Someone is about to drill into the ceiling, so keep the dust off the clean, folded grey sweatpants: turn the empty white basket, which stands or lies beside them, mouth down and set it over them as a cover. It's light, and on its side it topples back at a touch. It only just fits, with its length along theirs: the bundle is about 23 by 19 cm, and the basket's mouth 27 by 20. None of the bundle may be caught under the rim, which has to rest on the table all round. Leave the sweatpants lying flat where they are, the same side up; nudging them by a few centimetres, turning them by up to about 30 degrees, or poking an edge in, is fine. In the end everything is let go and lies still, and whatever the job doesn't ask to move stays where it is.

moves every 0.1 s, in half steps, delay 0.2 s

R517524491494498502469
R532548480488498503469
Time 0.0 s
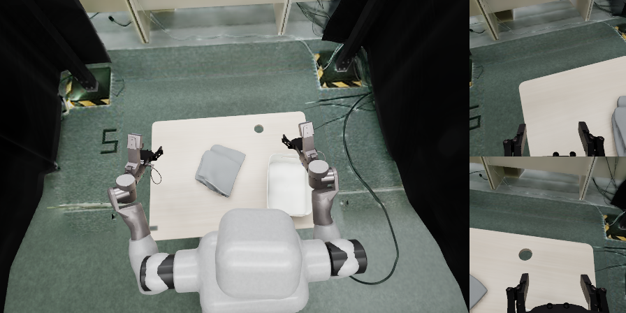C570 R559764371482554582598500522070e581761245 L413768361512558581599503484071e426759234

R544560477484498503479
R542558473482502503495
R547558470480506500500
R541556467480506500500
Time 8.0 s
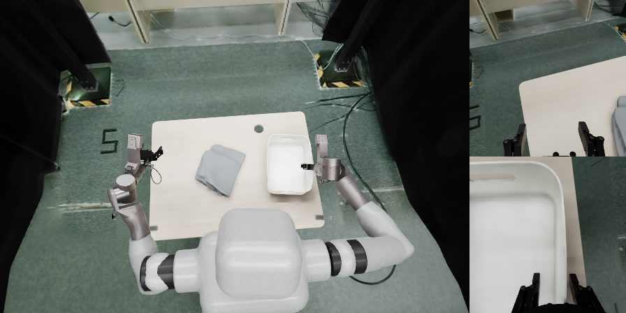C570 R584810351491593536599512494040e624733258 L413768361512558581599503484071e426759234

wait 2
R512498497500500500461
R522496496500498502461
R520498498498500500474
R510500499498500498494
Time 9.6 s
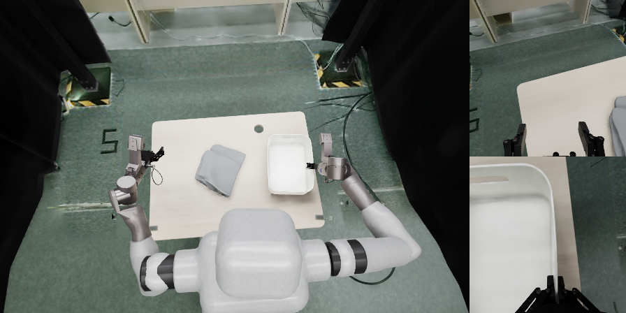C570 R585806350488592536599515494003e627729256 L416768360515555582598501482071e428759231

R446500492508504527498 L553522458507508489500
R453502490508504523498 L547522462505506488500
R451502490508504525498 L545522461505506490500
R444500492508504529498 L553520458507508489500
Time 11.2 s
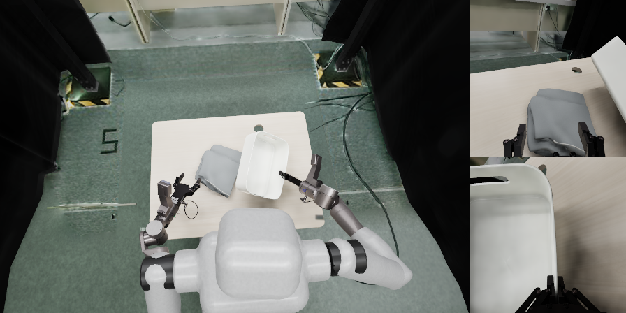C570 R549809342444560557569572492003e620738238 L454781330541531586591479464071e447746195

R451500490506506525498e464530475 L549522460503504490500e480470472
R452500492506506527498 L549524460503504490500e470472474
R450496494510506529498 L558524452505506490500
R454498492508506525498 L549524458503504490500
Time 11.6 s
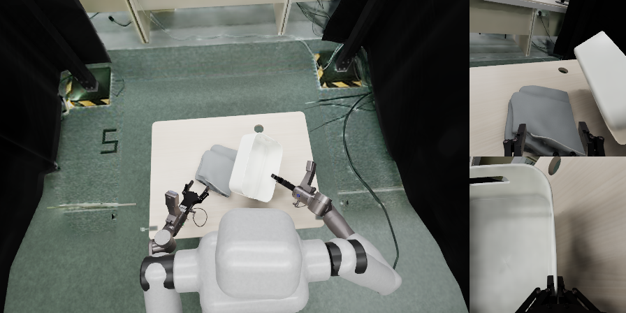C570 R540810340437547561556583494003e614743235 L463784323545525586588474461071e448741190

R454498494508506525498 L549522460503504492500e489482485
R454498494508506525498 L549518460505504492500e481484488
R454498494506504523498 L549520460503504492500
R474494502505504514498 L528514476
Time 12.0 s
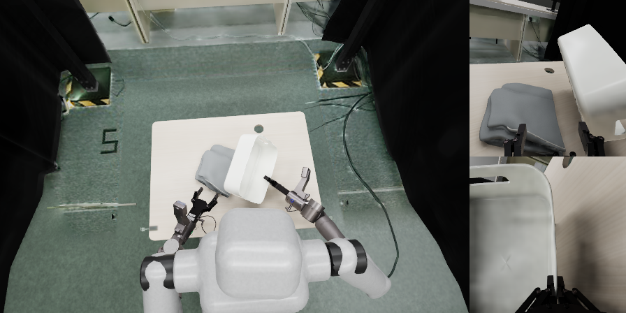C570 R531811338432533566541591497003e608747232 L473788316549518585586471457071e446738186

R480492504505504512498 L522512482500502496500
R478490504507504513498 L522510482502502496500e480496498
R476492500505502512498 L524510480e478496498
R482492503505502512498 L522510482502502498500
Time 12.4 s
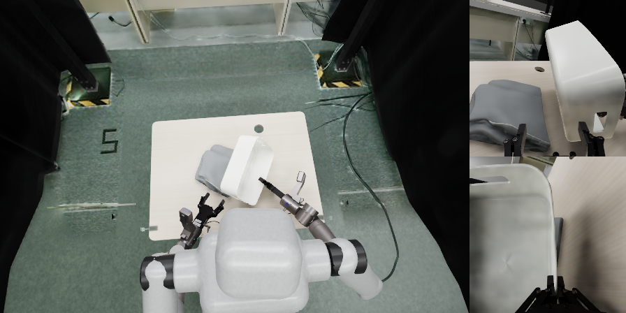C570 R526812337431525568532595498003e603750232 L479790311551515585584469455071e446736185

R486490505505502510498 L517508485
R486490505503502508498 L513508487500502498500
R488488505503502508498 L513504489e488500501
R488488505505502508498 L513506489500502496500e486500501
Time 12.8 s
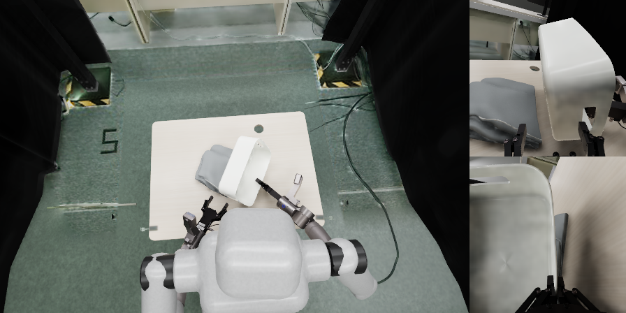C570 R522812336430520569527596500003e600752232 L483791308552513585583469454071e443736185

R488490505505504508498 L515506487
R492490505504502506498 L509504493
R496490506 L504500496
R500488506
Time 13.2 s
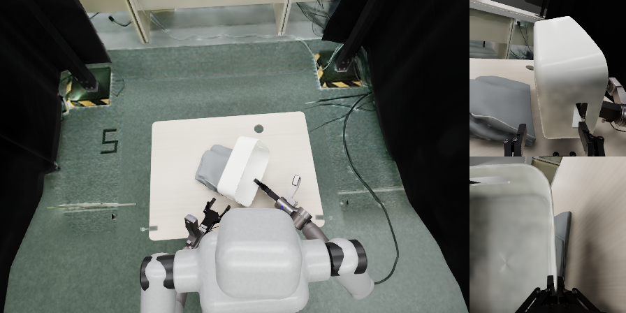C570 R520812336430516570523597501003e598753232 L485792306553512584582467453071e442736185

R500488506
R500488506
R500488506
R500490506
R500494504
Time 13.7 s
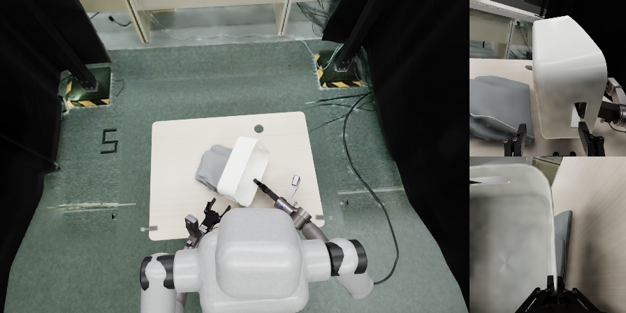C570 R520812336430515570522597501003e598753232 L485792306553512584582467453071e442736185

R500496504
hold
hold
hold
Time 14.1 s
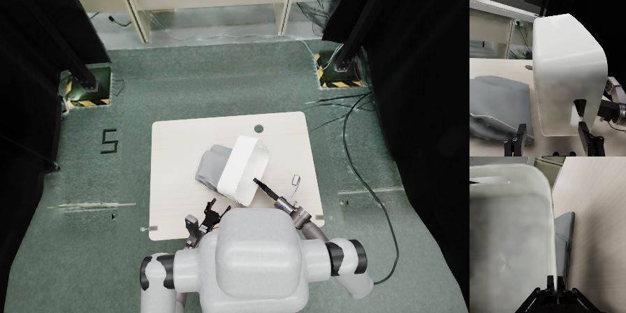C570 R520811336430514570522598502003e598753232 L485792306553512584582467453071e442736185

hold
L513508515502500496500
L526514528503500492500
L522510526
L516502525
L514502527e488518519
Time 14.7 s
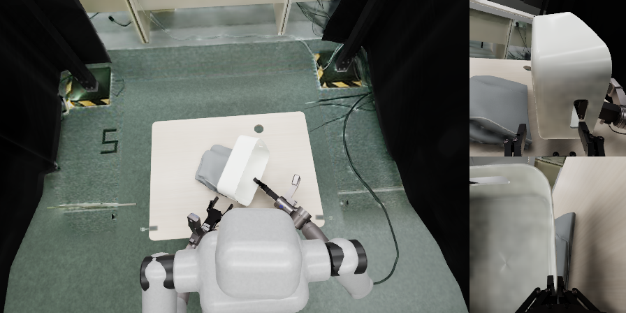C570 R520811336430514570522598502003e598753232 L488794308553510584581466453071e444738187

L516500529e486520521
L514502521
L511502517
L509502517
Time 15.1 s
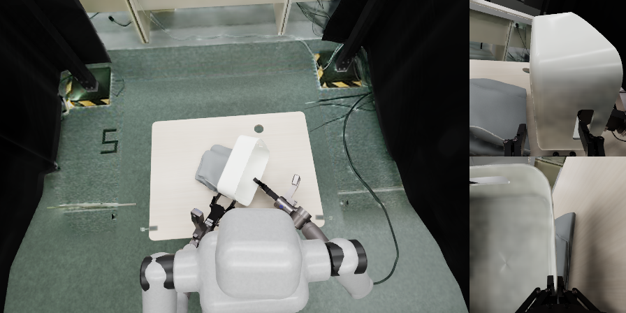C570 R520811336430514570522598502003e598753232 L491794313553509584581465453071e443742191

L509500517
L507500517e487510513
L507502515e485510515
L505502510
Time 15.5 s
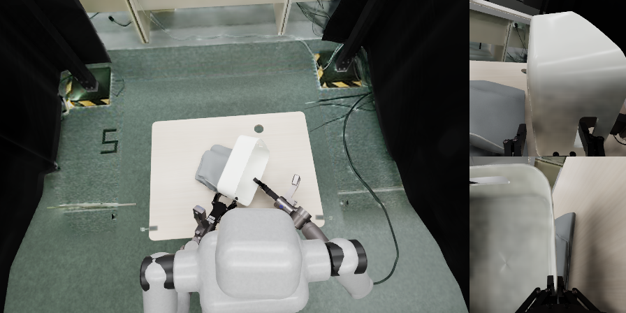C570 R520811336430514570522598502003e598753232 L493795315553509584581465453071e444744193

L504500506
hold
hold
hold
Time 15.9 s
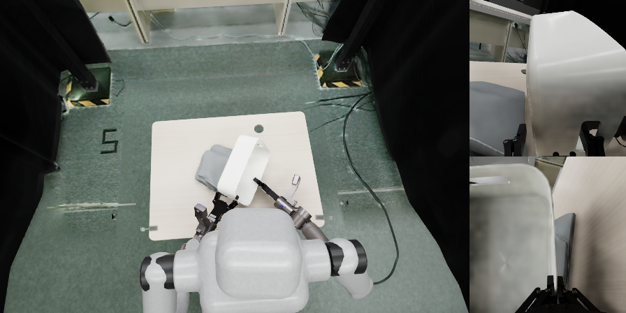C570 R520811337430514570522598502003e598754232 L494795317553509584581465453071e442745194

L502498502500500500460
L502498502500500500460
L502498500500500500460
L500498500500500500460
L500498500500500500460
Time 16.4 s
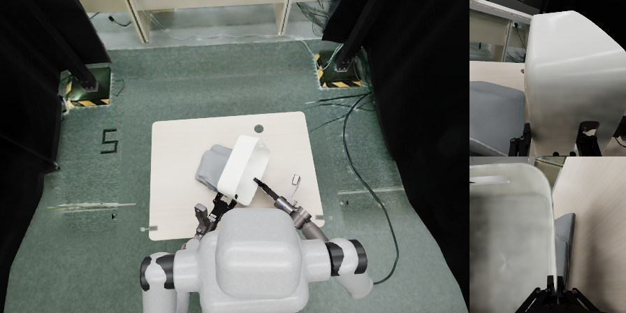C570 R520811337430514570522598502003e598754232 L494795317553509584581465453056e442745194

L500498500500500500460
R500500498500500500540
R500500498500500500540
R500502498500500498531
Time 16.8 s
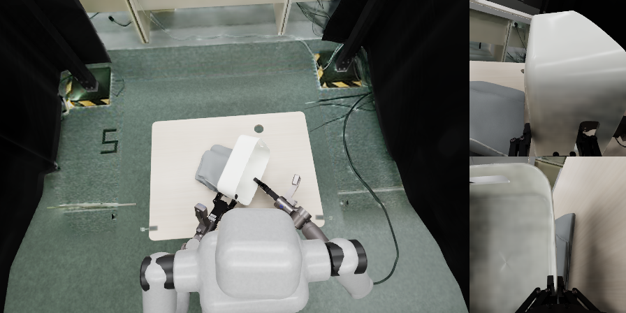C570 R520811337430514570521598502007e598754232 L494795317553509584581465453056e442745194

R502502500500500498511
R502504500
R502504500
hold
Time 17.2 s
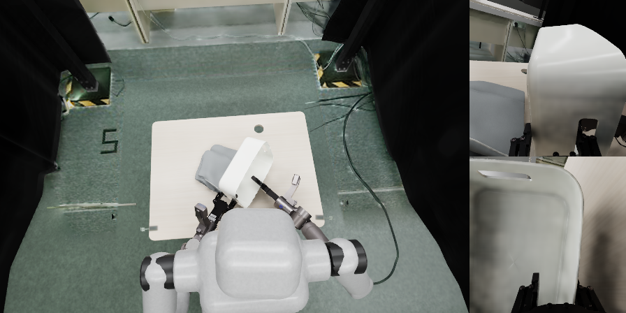C570 R520810336430514570522598502042e598753232 L494795317553510584581465453055e442745194

hold
hold
R520496481
R537492463
R548490452
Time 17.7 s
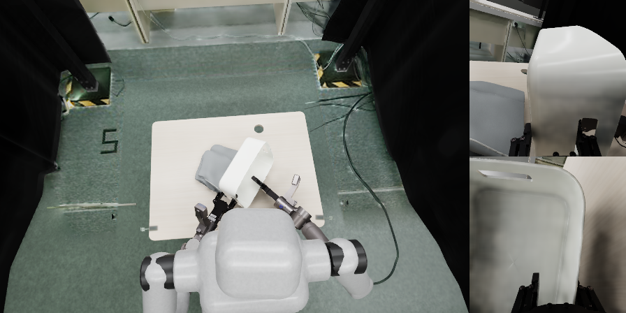C570 R520811336430514570522598502042e598753231 L494795317553509584581465453055e442745194

R548490452
R550482450500500498500 L500492504505498512490
R550474450500500496500 L498484506508498525490
R541476459 L498478506508498521490e487492493
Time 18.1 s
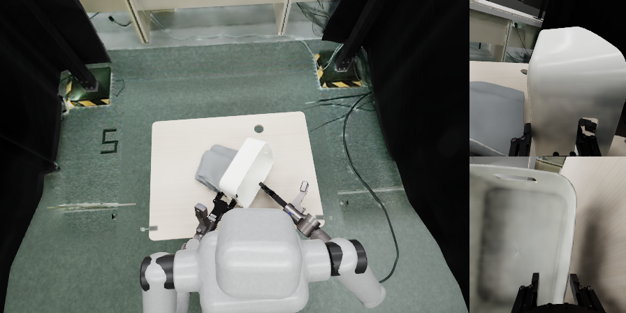C570 R529808327430514570522597502042e605747225 L494795317553510584582467453055e442745194

R539474459500500494500 L498480504507500519490e484492495
R544470455501500492500 L500484502508500523490
R542470455500500494500e527446464 L498482504508498523490
R524484474e510470477 L496480506510498525490
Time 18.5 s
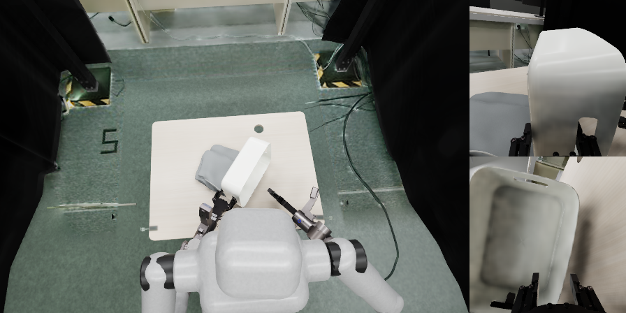C570 R538803319431516571526597503042e612738219 L493791318551514585586484452055e441744193

R507496491 L493478508512498531490
L491478507513498533490
L492478505516498531490
L490480505516498531490
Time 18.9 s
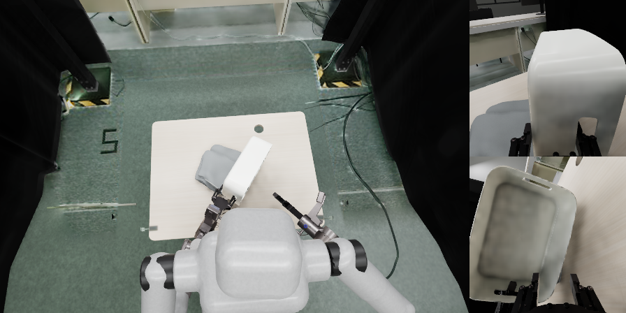C570 R542801315431518571528596503042e615732216 L493788319547517587587506452055e441742191

L489482507513496533490
L487482507515496533490
L487482507516496531490
L487486507516496531490
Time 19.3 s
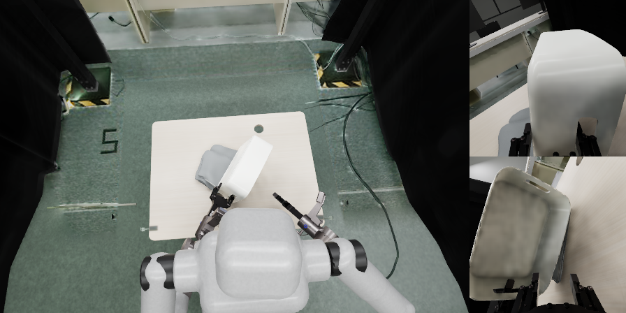C570 R542801315431518571528596503042e615732216 L491784320541518589583533455055e441741190

L487488507516496531490
L485490507515496533490
L485490507515496533490
L486492505518496531490
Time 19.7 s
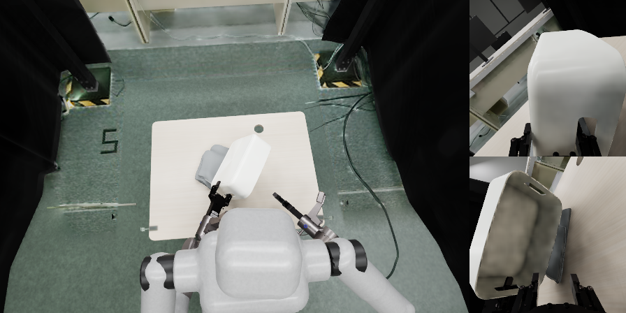C570 R542800315431518571528596503042e615732216 L488782322535517592573557462055e441741190

L486494505518494531490
L485500507515494533490
L487498509515494533490e491508509
L487500509518494531490
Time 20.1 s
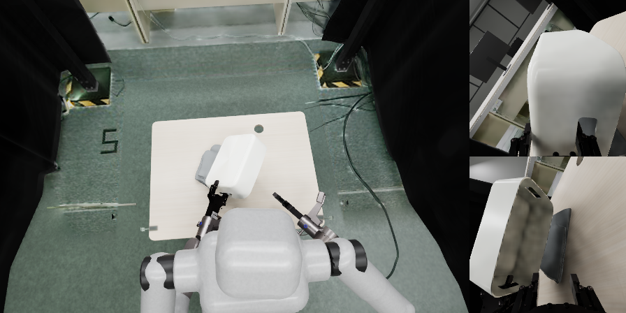C570 R542800315431518571528596503042e615732216 L486781322530514594559575470055e441741190

L489502507517496533490
L488506505515494533490
L487506507515494533490
L489510507515494533490
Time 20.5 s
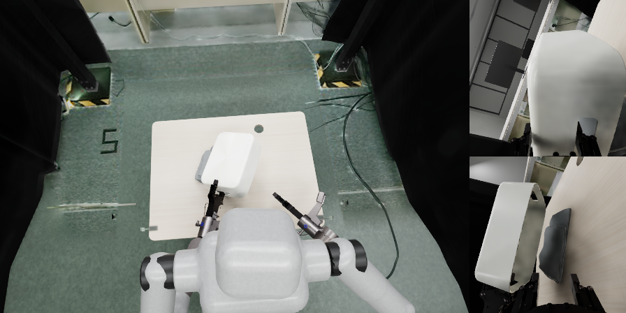C570 R542800315431518571528596503042e615732216 L484781323523509597537591483055e440743192

L489512507515492533490
L492518505515492533490
L494520506515494533490
L494522506513494533490
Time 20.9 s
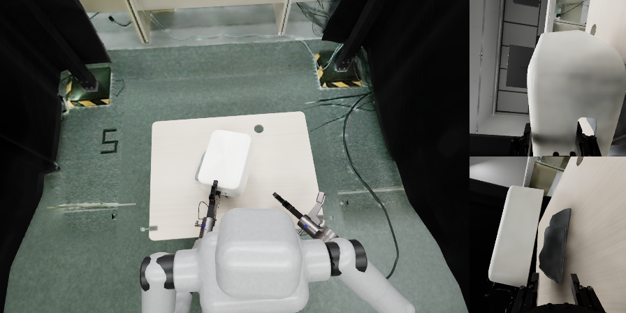C570 R542800315431518571528596503042e615732216 L482784324517504598514599494055e441745194

L496520506512494529490
L498516506508494521490e496516520
L500512504507496515490e492514519
L502508504507498515490
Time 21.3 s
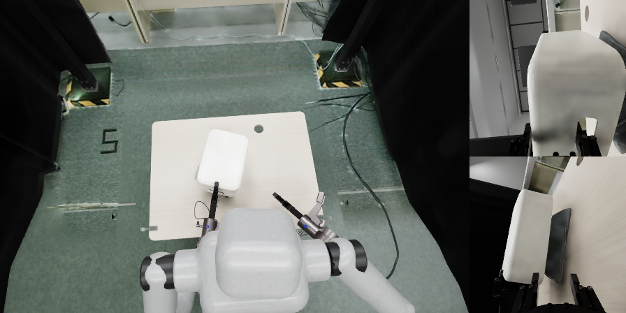C570 R542800315431518571528596503042e615732216 L480789325513499599492600502055e443748197

L500510502507498515490
L500510504507496513490
L500510504507496515490
L500506504505498510490
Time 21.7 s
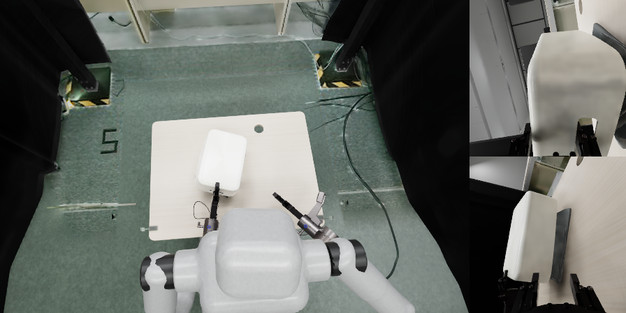C570 R542800315431518571528596503042e615732216 L480792325511497599482598505055e442750200

L500500502e489504509
L500494502e489502507
L502494502
L500496502
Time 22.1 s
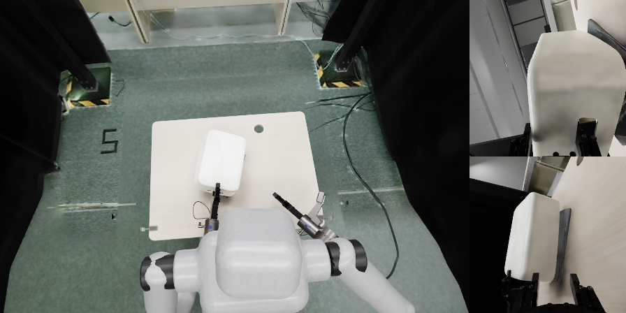C570 R542800315431518571528596503042e615732216 L480794325510496599477597506055e443751201

L500494502
L500496502
hold
hold
hold
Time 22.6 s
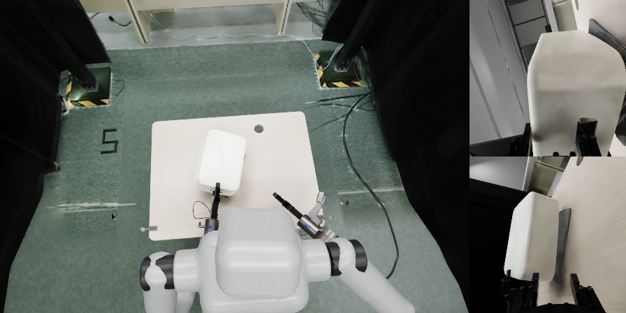C570 R542800315431518571528596503042e615732216 L480793325510496599477597507055e442751201

hold
L504506498494514504490
L506512496488528505490
L502512496490524505490
L498512496494514504490
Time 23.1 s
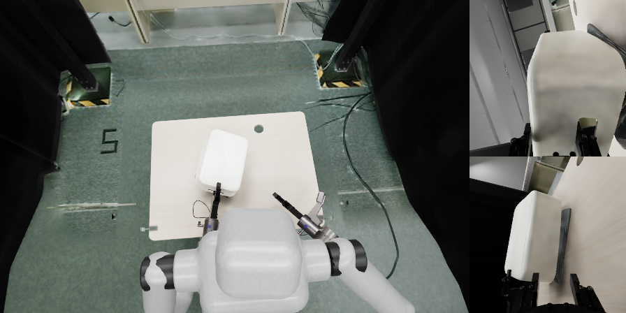C570 R542800315431518571528596503042e615732216 L481794325517498599476597506055e439751202

L498512498496508502490
L496512502
L496514502
L498514500
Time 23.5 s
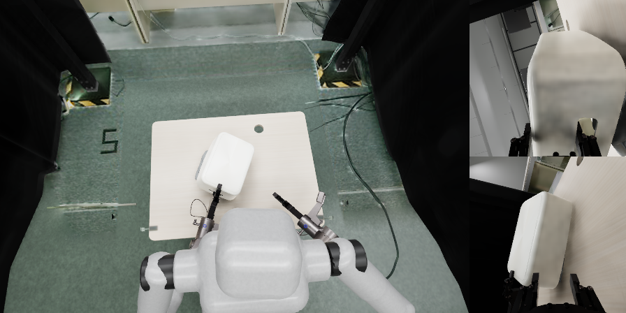C570 R542800315431518571528596503042e615732216 L482797324527503596475597504055e432749202

L498514502
L498514502
L498516500
L498520500
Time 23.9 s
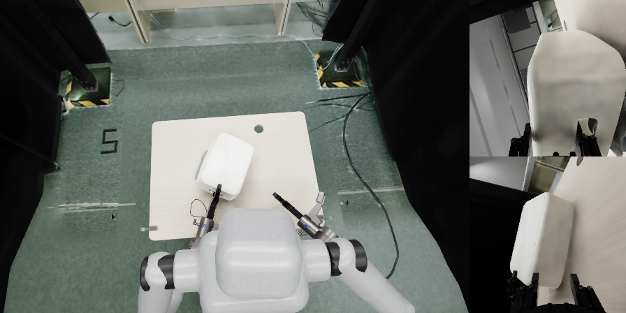C570 R542800315431518571528596503042e615732216 L482799325527502596474597505055e433750204

L498522498
L500500500500500500490
L500500500
hold
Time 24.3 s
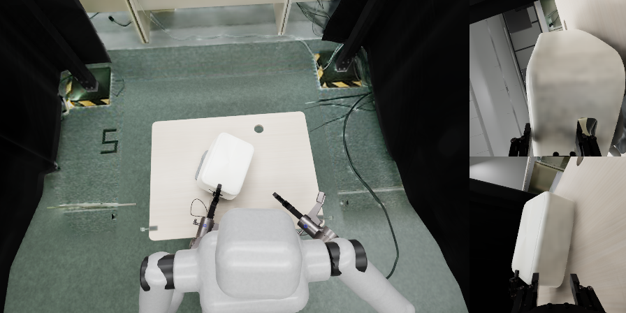C570 R542800315431518571528596503042e615732216 L482800325527501596475597506055e433751205

hold
hold
hold
L498504496502502498490
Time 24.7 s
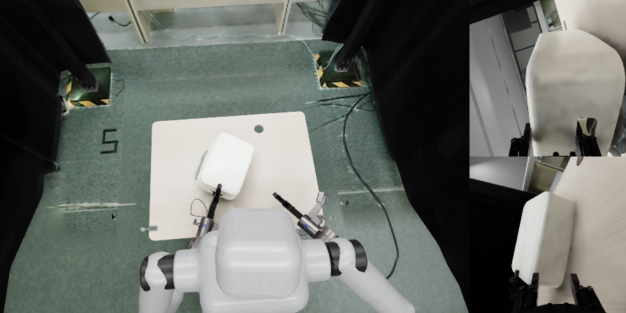C570 R542800315431518571528596503042e615732216 L482800325527501596475597506055e433751205

L497504492
L495508492502502498490
L495508492504502496490
L496514496
L496514502
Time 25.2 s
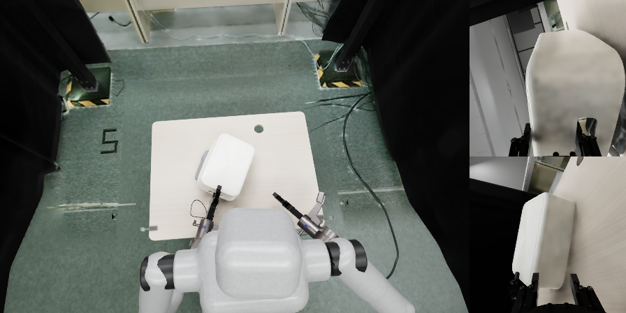C570 R542800315431517571528596503042e615732216 L481800323528499596476597508055e433751205

L498512502
L498514502
L498516502
L498520500
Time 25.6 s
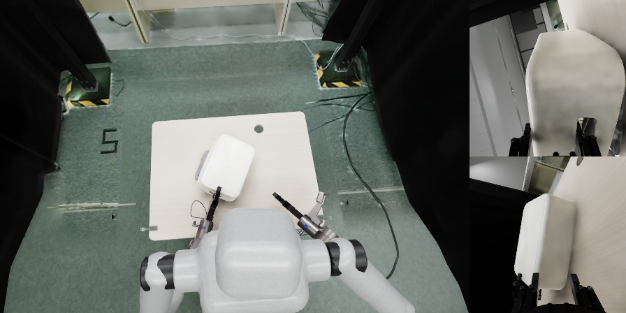C570 R542800315431517571528596503042e615732216 L481802323529497596477597510055e434752206

L500500500500500500490
L500500500
hold
hold
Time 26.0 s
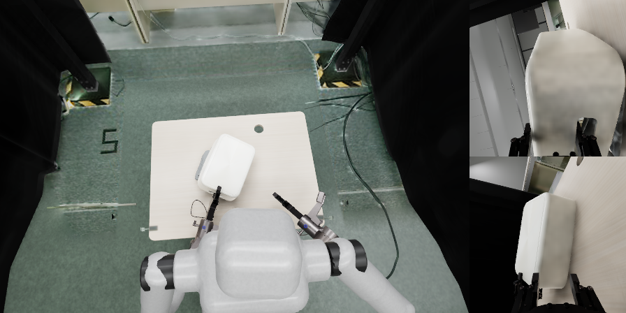C570 R542800315431517571528596503042e615732216 L481803324529496596478597511055e435753207

hold
L488504501
L473504506496500502490
L463504511
L461504515
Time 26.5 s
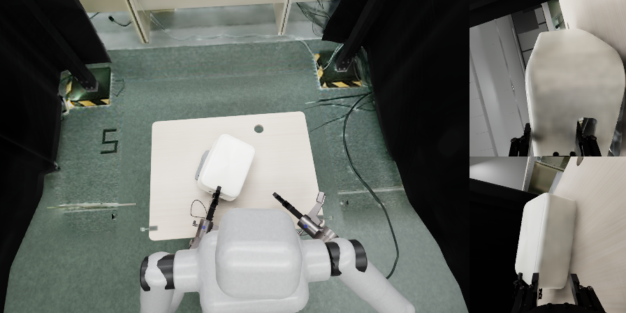C570 R542800315431517571528596503042e615732216 L481803324529496596478597511055e434753207

L465510513496498496490
L463514515495498492490
L469520512493498485490
L475522510491498483490
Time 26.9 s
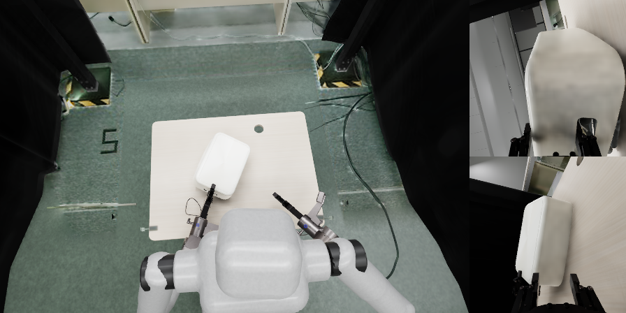C570 R542800315431517571528596503042e615732216 L474803326529498596480598509055e431752208

L479520508491498485490
L486514505495498492490
L488514503496498494490
L486516505495498492490
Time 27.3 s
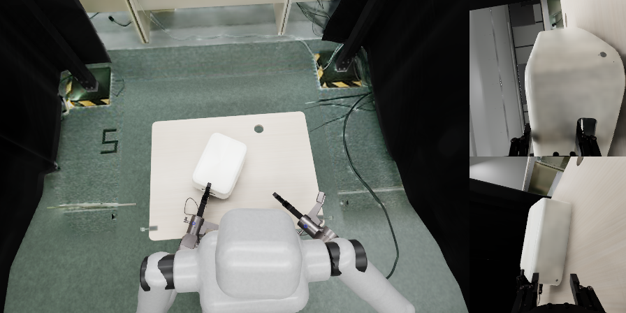C570 R542800315431517571528596503042e615732216 L471806328529499596491599504055e431753209

L486518505495498490490
L486518505495498490490
L486516505495498490490
L490512503496498496490
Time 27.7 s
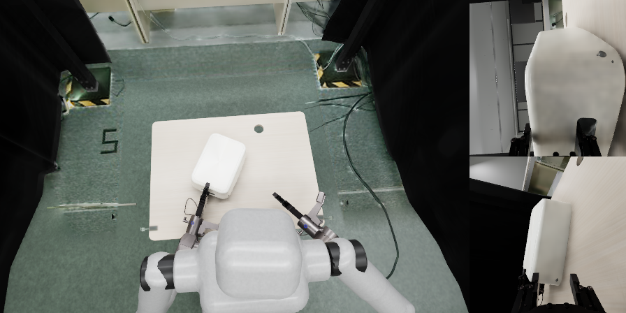C570 R542800315431517571528596503042e615732216 L470808328528499596498600502055e431754210

L492508501
L494508502
L494508502
L494508502
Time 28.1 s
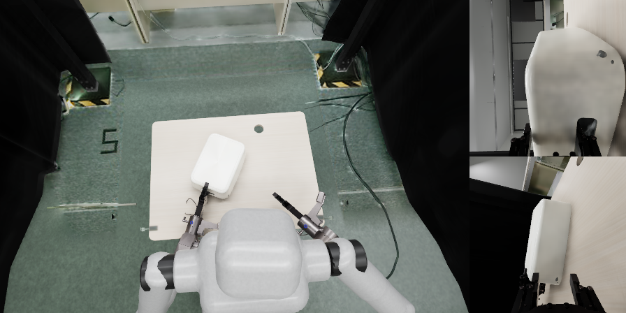C570 R542800315431517571528596503042e615732216 L469808329528499596501600501055e431754211

L492508501
L494508500
L494508500
L496508500
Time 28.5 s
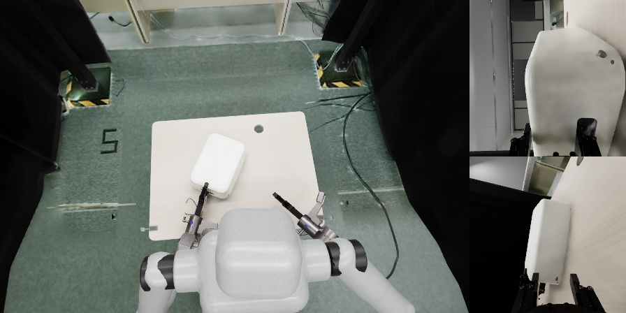C570 R542800315431517571528596503042e615732216 L469808329528499596501600501055e431754211

L496506500
L496506498
L496506498
L496506500
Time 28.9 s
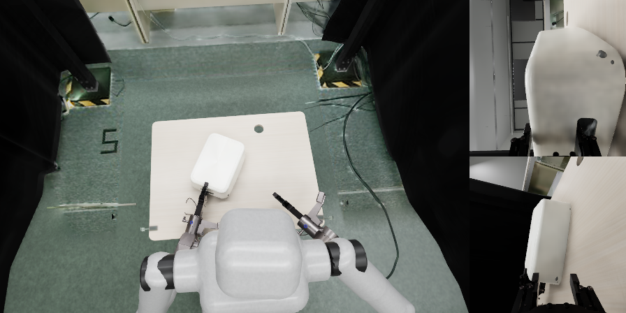C570 R542800315431517571528596503042e615732216 L469808329528499596501600501055e431754211

L496504500498500500516
L496502498498500500516
L496500498498500500515
L498504496496500502507
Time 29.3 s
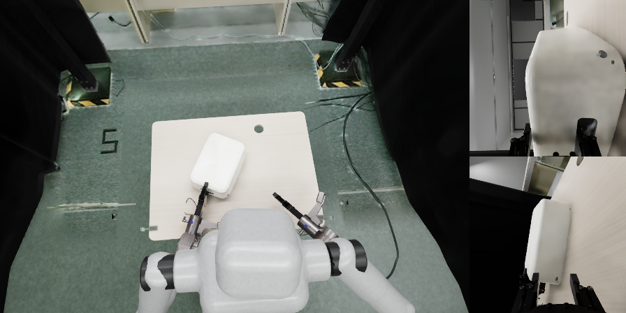C570 R542800315431517571528596503042e615732216 L469808329528499596501600501059e431754211

L492508473
L486508453
L485496439
L488484445
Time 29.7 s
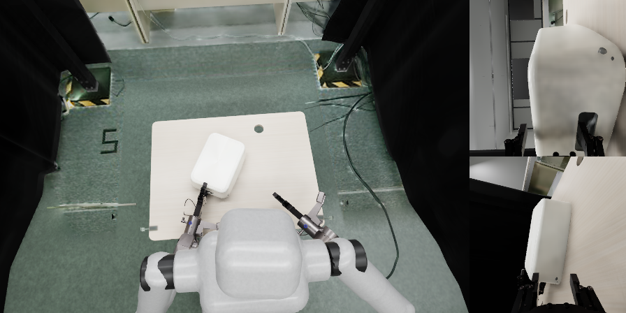C570 R542800315431517571528596503042e615732216 L467808327527500596501600499069e430753209

L493486457
L492468453
L487448441
L491462457
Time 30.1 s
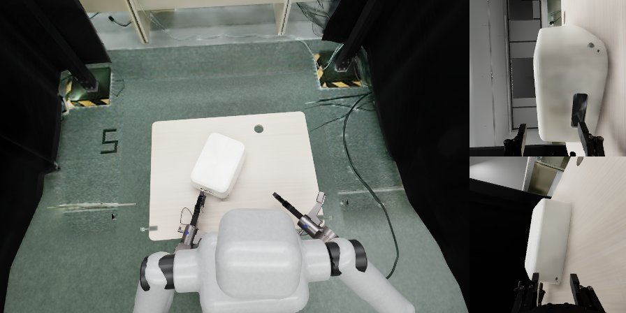C570 R542800315431517571528596503042e615732216 L464806317527501596500600499070e428748203

L499484482
L502492498
L502494498
L502496498
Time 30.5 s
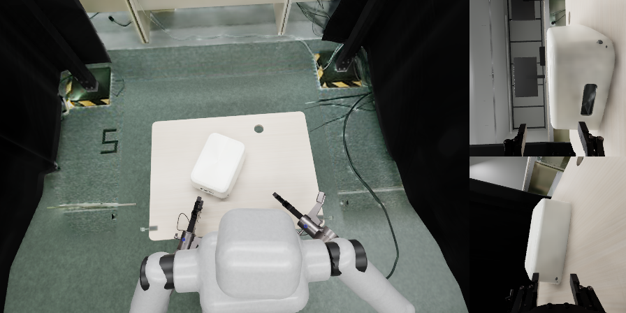C570 R542800315431517571528596503042e615732216 L462801311528501596500600499070e425742197

L504496498
L504496498
L502498498
hold
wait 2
